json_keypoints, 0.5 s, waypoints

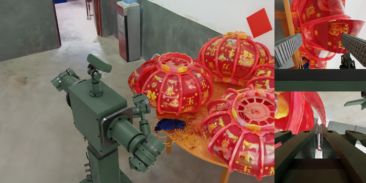R 489 215 224, 41 85 -33, -91 34 -25, 2. L 474 320 54, 84 -32 44, -41 17 90, 83. Base. Head 0 34. Camera -479 -972 1298, 53 64 -56, 77 -64 0
{"right": {"points": [439.1, 112.6, 263.1, 498.5, 210.9, 226.8, 478.6, 218.5, 221.3]}, "left": {"points": [373.4, 358.8, 1.4, 452.8, 328.6, 100.7, 494.9, 311.3, 8.0]}, "base": [0.0, 0.0, 0.000], "head": [0.000, 0.588]}

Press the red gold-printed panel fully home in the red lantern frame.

{"right": {"points": [439.2, 112.7, 262.1, 497.7, 211.4, 225.5, 479.6, 218.2, 220.5]}, "left": {"points": [440.0, 317.4, 5.8, 491.6, 298.3, 124.7, 556.1, 271.8, 46.0]}}
